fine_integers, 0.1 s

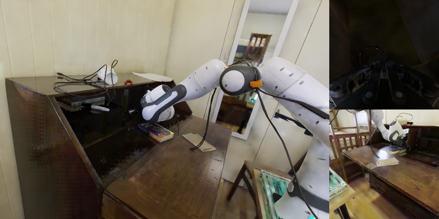R 856 -231 29, 70 -19 -69, -28 -96 -1, 4. Camera 341 583 428, 32 -89 -32, -91 -39 17
85594,-23101,2939,27689,-3975,12001,363

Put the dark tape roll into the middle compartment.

86060,-23495,2405,27861,-3574,11742,1691
